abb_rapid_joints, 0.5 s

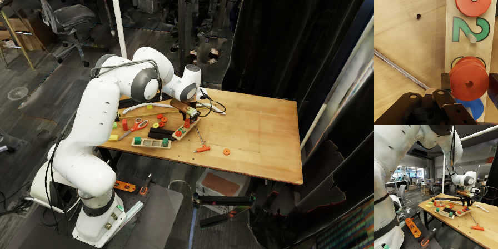R joints -13 38 0 -107 2 140 -1, 605 -127 83, -7 4 -100, 23 97 2, 35. Camera -278 -480 1138, 61 25 -75, 38 -93 0
MoveAbsJ [-12.5,37.7,0.4,-106.5,2.3,140.1,-1.1], vmax, fine, tool0;
g_MoveTo 35.5;

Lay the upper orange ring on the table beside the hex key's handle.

MoveAbsJ [-17.4,32.2,-0.6,-121.6,2.0,153.5,-6.5], vmax, fine, tool0;
g_MoveTo 0.4;
